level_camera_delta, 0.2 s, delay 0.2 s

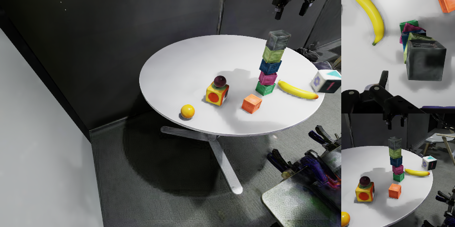R 405 218 653, 1 100 0, -99 1 -17, 88. Camera 540, -6 71 70, 100 9 0

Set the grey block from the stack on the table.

R494499505501502501500
